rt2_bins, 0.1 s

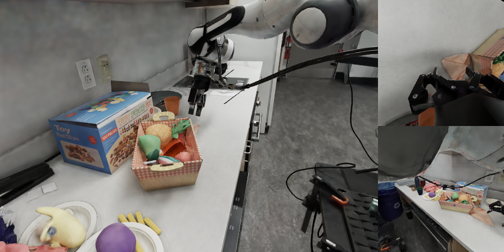R 672 -290 49, 8 47 -88, -2 88 47, 88. Camera 363 456 420, 37 -81 -46, -92 -39 -5

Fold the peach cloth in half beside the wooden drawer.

0 129 128 127 128 128 128 0
